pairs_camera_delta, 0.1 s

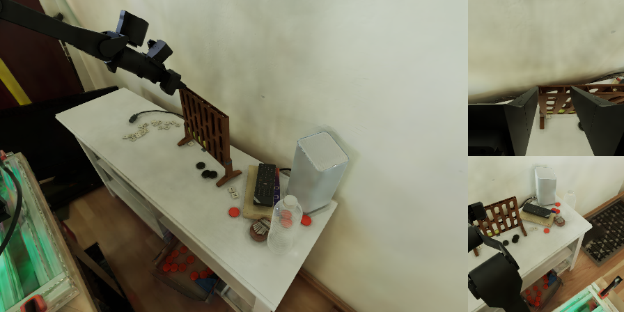R -174 -231 720, 62 12 77, 62 53 -58, 41. Camera 586, 0 -73 -69

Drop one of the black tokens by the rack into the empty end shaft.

position x=-8 y=-4 z=-24 rotation rx=-1.3 ry=-0.2 rz=-1.5 grip=+1
